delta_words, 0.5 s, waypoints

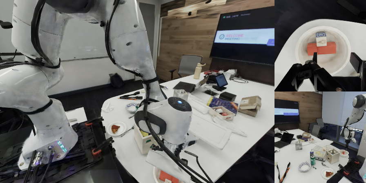R 125 518 284, 1 100 1, -87 0 49, 67. Camera 649, 0 44 90, 100 0 0

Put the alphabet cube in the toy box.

R right 13 down 17 near 17 ccw 3
